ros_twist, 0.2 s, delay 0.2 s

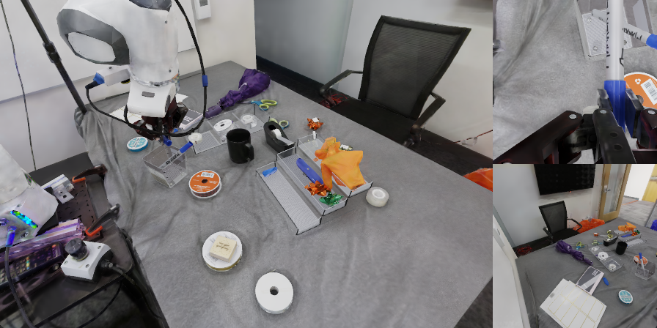R 380 -157 233, -5 35 -94, 99 14 0, 17. Camera 263 -727 615, 39 63 -67, 82 -57 -6

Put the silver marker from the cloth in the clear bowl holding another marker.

twist: {linear: {x: -0.011, y: 0.013, z: 0.000}, angular: {x: -0.02, y: -0.01, z: -0.01}}
gripper: {position: 0.000}
